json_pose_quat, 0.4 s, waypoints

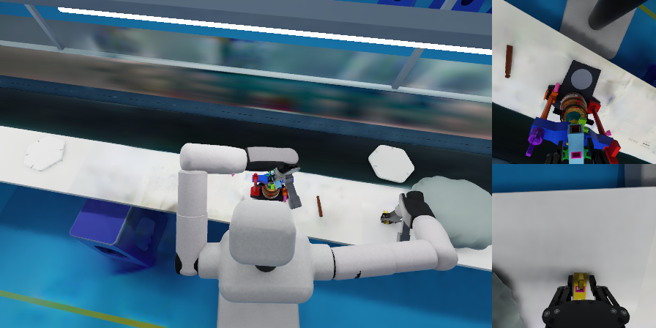R 263 -617 18, 0 0 -100, 21 98 0, 27. L 374 -64 235, 19 6 -98, -34 94 0, 42. Camera -113 34 1297, 47 3 -88, 2 -100 -2
{"right": {"position": [0.263, -0.617, 0.018], "rotation": [0.000, -0.104, -0.995, -0.001], "gripper": 0.027}, "left": {"position": [0.374, -0.064, 0.235], "rotation": [0.097, -0.172, 0.980, 0.015], "gripper": 0.042}}

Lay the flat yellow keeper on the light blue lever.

{"right": {"position": [0.262, -0.619, 0.018], "rotation": [-0.003, -0.106, -0.994, -0.001], "gripper": 0.000}, "left": {"position": [0.373, -0.064, 0.235], "rotation": [0.097, -0.171, 0.980, 0.015]}}
